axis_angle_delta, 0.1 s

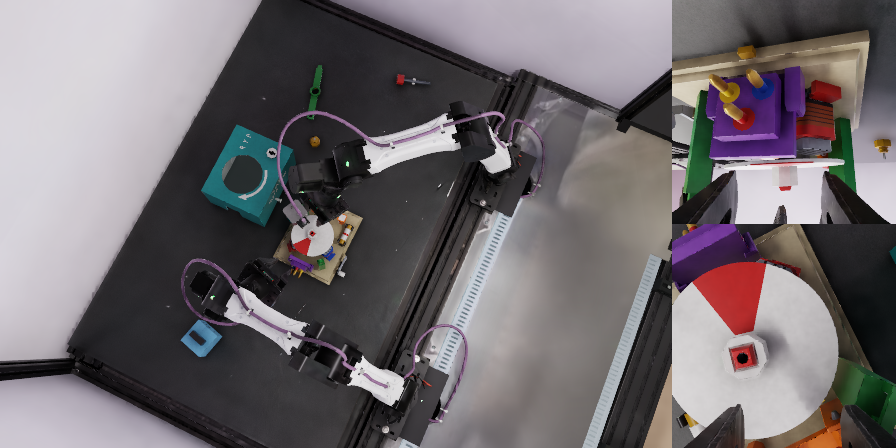R 362 20 114, 15 39 -91, 90 -44 -5, 40. L 382 167 94, -20 -68 -70, 96 -28 1, 35. Camera 192 275 1369, 9 -20 -98, -90 -43 0

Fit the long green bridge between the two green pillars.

right position: 1.6 -3.8 2.3; rotation: -0.17 0.09 -0.98 14.1; gripper: 4.1
left position: 0.0 0.0 0.0; rotation: 0.33 0.94 -0.09 0.1; gripper: 3.5
